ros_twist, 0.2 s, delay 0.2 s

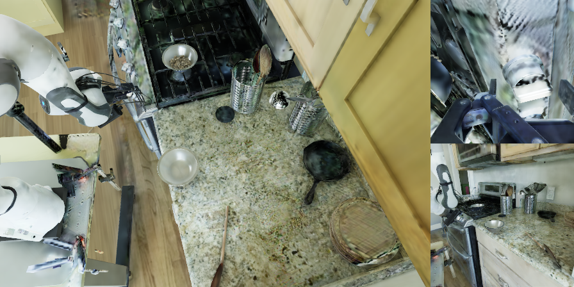R 286 440 14, 57 53 -63, -76 4 -65, 72. Camera 561 -267 945, 4 44 -90, 100 -8 1

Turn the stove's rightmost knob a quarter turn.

twist: {linear: {x: 0.003, y: 0.005, z: 0.002}, angular: {x: -0.01, y: -0.01, z: 0.02}}
gripper: {position: 0.068}
